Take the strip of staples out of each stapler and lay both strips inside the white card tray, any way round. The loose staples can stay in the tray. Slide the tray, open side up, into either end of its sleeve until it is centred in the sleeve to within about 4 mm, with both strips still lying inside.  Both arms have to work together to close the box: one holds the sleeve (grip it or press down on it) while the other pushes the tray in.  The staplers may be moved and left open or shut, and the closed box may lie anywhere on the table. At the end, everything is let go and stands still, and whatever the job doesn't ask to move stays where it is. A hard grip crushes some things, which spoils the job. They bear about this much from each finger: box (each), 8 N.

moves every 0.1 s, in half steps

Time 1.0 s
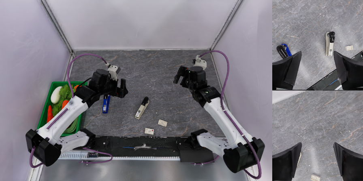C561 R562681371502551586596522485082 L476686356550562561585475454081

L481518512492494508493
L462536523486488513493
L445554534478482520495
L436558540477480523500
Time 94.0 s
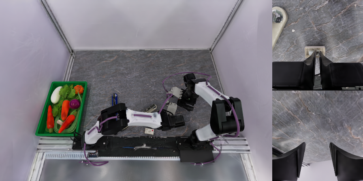C561 R579728347496600504534498594062 L538734322518583552594501465011

L509500501
L520498500
L526498500501500493500
L530496500501500491500
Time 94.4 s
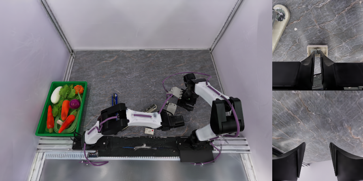C561 R579728347496600504534498594062 L537734322516584552593504465011

L531496502501500491500
L531496502501500491500
L531484502502500488500
L531474502503500486500
L531462502502500484500
L531452502503500481500
L531452502503500481500
L529458503503500481500
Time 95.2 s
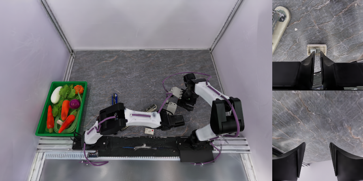C561 R579728347496600504534498594062 L538731322519583552594501465011

L527470502503500486500
L524480501502500488500
L522484501502500488500
L522484501502500488500
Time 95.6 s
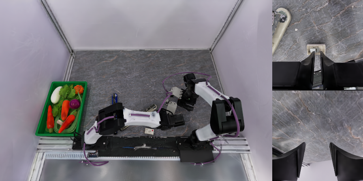C561 R579728347496600504534498594062 L538730322520583552594500465011

L522484501502500488500
L522484501502500490500
L518486501501500493500
L513490501
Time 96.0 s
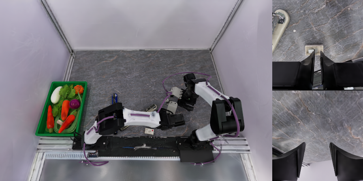C561 R579728347496600504534498594062 L539729322522582553594498465011

L511490500
L511492500
L509494501
L504496500
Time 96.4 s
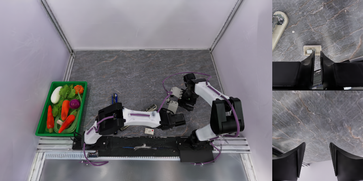C561 R579728347496600504534498594062 L541728322523582553593496465011

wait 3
L497502499
L497502499
hold
hold
L496502502
L496502502
L490508502
L484512504500498504500
L478516505499498507500
L472520505499498507500
L472520505499498507500
L474520505499498507500
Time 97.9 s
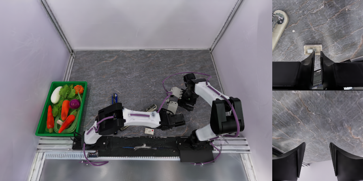C561 R579728347496600504534498594062 L540728322523582553593497464011

L481514506
L484518504
L485524506499498507500
L484524504499498507500
L483530507499498509500
L485536506499498509500
L485538506498498510500
L485538506498498510500
L485538506498498510500
L484538504498498510500
L484538504498498510500
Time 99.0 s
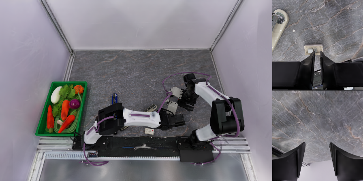C561 R579728347496600504534498594062 L540729322522582552593498464011

L486534504499498509500
L488526503499500507500
L491514504
L493506503
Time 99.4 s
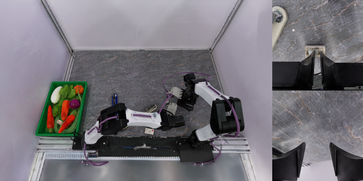C561 R579728347496600504534498594062 L539733322519583552594501465011

L494502502
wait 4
L504498498
L507498497
L512498497
L516498496501500497500
L517498495
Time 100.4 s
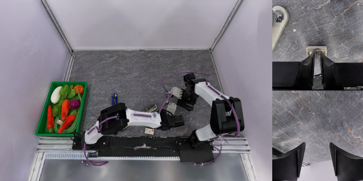C561 R579728347496600504534498594062 L538734322518583552594502465011

L522496495
L521496498
L519496499
L514496498
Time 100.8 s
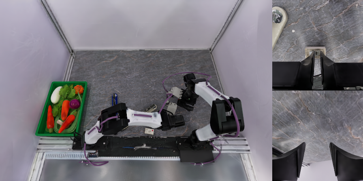C561 R579728347496600504534498594062 L539734322518583552594501465011

L514496498
L514496498
L512496497
L506496498
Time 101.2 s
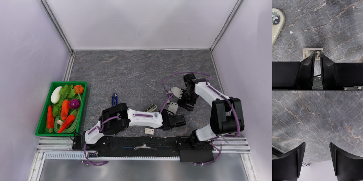C561 R579728347496600504534498594062 L540734323519583552594500465011

L501496497
L498496496
L498498496
hold
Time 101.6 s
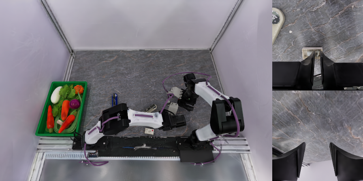C561 R579728347496600504534498594062 L541734322519583552594500465011

hold
hold
L499498503
L499498503
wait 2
L501486502500502496500
L500476500501502493500
L500464500501502491500
L502454499502502488500
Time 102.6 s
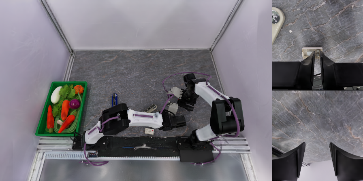C561 R579728347496600504534498594062 L541733322519583552594500465011

L495438498503508488500
L489430494505516487500
L472438490509528485507
L463446485512540482507
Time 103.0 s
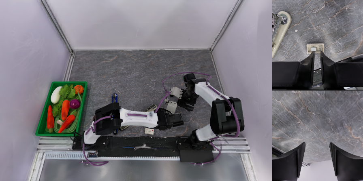C561 R579728347496600504534498594062 L537726322526581553592497460015

L457458481516548480513
L463462479516554476508
L475462476514556472506
L478464474514558472500
